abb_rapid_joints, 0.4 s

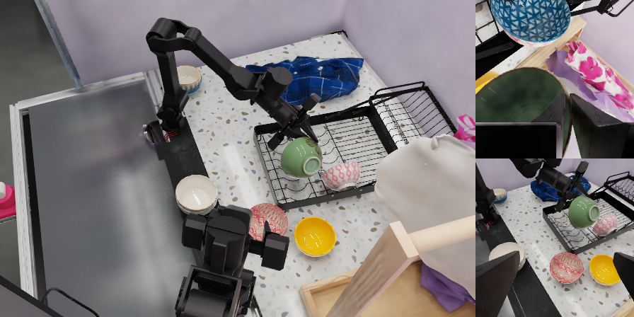R joints -8 25 84 -89 0 0, 35 -253 357, 50 70 -51, 82 -57 1, 83. L joints 11 90 49 20 19 -122, 325 -25 194, 49 -80 -34, 68 11 73, 3. Camera -89 -564 1065, 19 53 -83, 94 -34 0
T_ROB_R: MoveAbsJ [-7.9,24.9,83.6,-89.2,-0.1,-0.3], vmax, fine, tool0;
T_ROB_R: g_MoveTo 83.1;
T_ROB_L: MoveAbsJ [11.3,89.8,49.2,19.6,18.6,-122.1], vmax, fine, tool0;
T_ROB_L: g_MoveTo 3.2;

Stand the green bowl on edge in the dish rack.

T_ROB_R: g_MoveTo 83.2;
T_ROB_L: MoveAbsJ [10.7,92.6,47.2,24.8,17.8,-123.0], vmax, fine, tool0;
T_ROB_L: g_MoveTo 0.0;
